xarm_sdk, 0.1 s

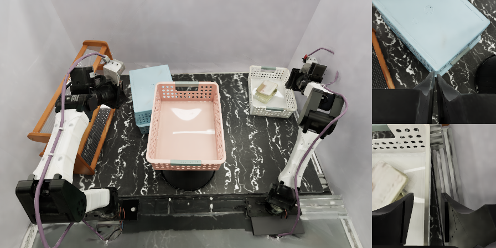R 582 -527 80, 85 -7 -52, -14 -98 -10, 40. L 338 242 273, 74 -43 -51, -49 -87 1, 0. Camera -199 21 864, 57 0 -82, -2 -100 -1
right.set_servo_cartesian([581.8, -527.4, 79.6, -169.2, -58.4, -17.5])
right.set_gripper_position(378)
left.set_servo_cartesian([337.6, 242.3, 273.5, 178.8, -59.1, -28.5])
left.set_gripper_position(0)

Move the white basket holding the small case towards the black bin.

right.set_servo_cartesian([578.4, -526.4, 72.8, -169.5, -57.9, -17.4])
right.set_gripper_position(0)
left.set_servo_cartesian([337.6, 242.3, 273.5, 179.0, -59.2, -28.6])
